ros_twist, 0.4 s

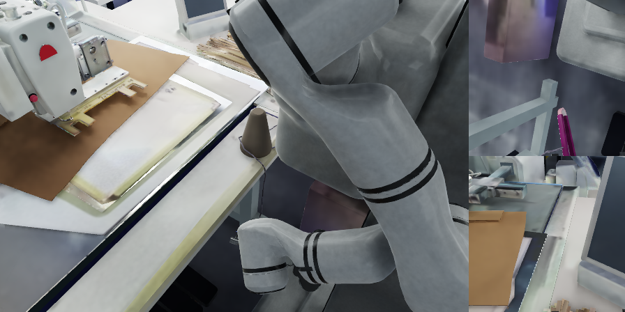R 425 -322 138, 78 22 -59, 25 -97 -3, 62. L 71 100 -146, 27 -51 -82, -18 80 -57, 62. Camera -112 478 554, 39 -58 -72, -83 -56 0

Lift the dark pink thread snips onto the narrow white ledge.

right_twist: {linear: {x: 0.000, y: 0.000, z: 0.000}, angular: {x: 0.00, y: 0.00, z: 0.00}}
right_gripper: {position: 0.062}
left_twist: {linear: {x: 0.007, y: -0.028, z: -0.033}, angular: {x: 0.12, y: -0.11, z: -0.08}}
left_gripper: {position: 0.062}
